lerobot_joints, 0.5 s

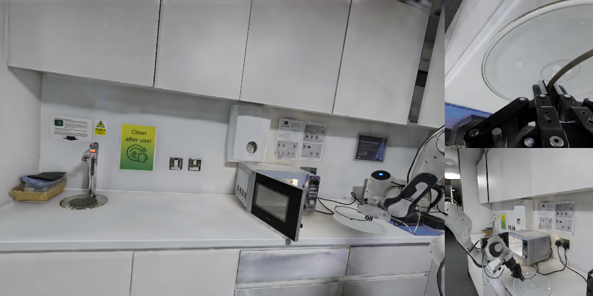R joints -31 -2 -8 -142 -64 165 86, 450 -349 75, 27 -53 -80, 91 41 3, 9. Camera -114 973 488, 86 -51 -10, -50 -86 12
{"j1.pos": -30.9, "j2.pos": -2.4, "j3.pos": -8.2, "j4.pos": -141.9, "j5.pos": -63.9, "j6.pos": 164.8, "j7.pos": 85.9, "grip.pos": 10}

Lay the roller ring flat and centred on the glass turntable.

{"j1.pos": -33.5, "j2.pos": 7.1, "j3.pos": -11.1, "j4.pos": -135.8, "j5.pos": -56.2, "j6.pos": 165.5, "j7.pos": 79.4, "grip.pos": 0}
